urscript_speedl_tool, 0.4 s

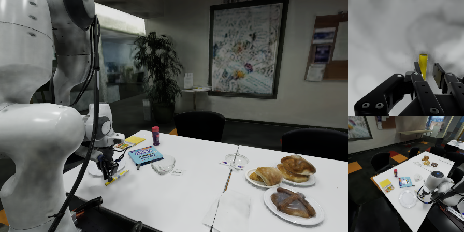R -312 499 732, -2 100 -2, -84 0 55, 27. Camera 529, -1 28 96, 100 3 0

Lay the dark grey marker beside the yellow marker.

speedl(in_tool([-0.114, -0.015, -0.104, 0.13, -0.05, -0.51]), a=5)
rq_move(179)
